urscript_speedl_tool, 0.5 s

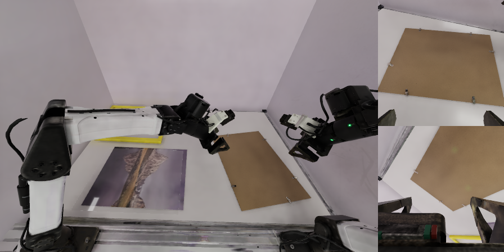R 392 360 330, -4 88 48, -67 33 -66, 90. L 128 385 371, 78 59 21, 26 -1 -97, 90. Camera 590, 1 66 76, 100 -1 0

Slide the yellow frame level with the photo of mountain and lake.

speedl(in_tool([0.000, 0.000, 0.000, 0.00, 0.00, 0.00]), a=5) # right
rq_move(0) # right
speedl(in_tool([-0.076, -0.065, -0.059, -0.02, -0.22, 0.06]), a=5) # left
rq_move(21) # left
